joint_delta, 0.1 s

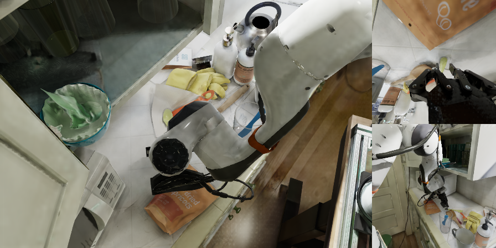R joints -17 35 29 -116 -67 137 123, 601 48 27, 19 -37 -91, 88 47 0, 40. Camera 432 353 870, 17 -42 -89, -93 -36 0

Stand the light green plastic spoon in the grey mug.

R503510495507494503506501
